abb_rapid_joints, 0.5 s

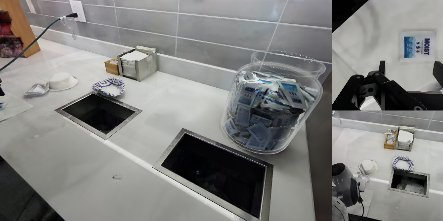R joints 11 -11 31 -157 9 147 67, 294 247 42, -2 -2 -100, 56 83 -3, 72. Camera 233 -568 395, 66 45 -60, 57 -82 2
MoveAbsJ [11.2,-11.3,30.5,-157.5,8.8,146.7,67.3], vmax, fine, tool0;
g_MoveTo 71.9;

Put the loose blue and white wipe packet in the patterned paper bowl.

MoveAbsJ [12.3,-10.1,32.9,-156.3,8.5,148.1,69.1], vmax, fine, tool0;
g_MoveTo 72.3;
